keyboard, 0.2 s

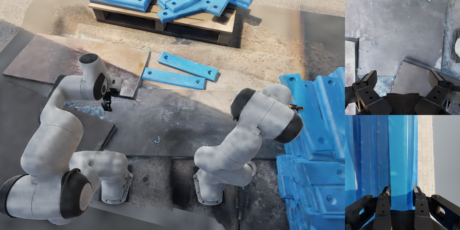R 721 895 492, 99 -8 8, -8 -100 0, 29. L -311 849 505, -1 100 0, -4 0 -100, 85. Camera 1160, 1 89 45, 100 -2 0

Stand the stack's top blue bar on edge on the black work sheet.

R> a8 r7 w4 j3 x29
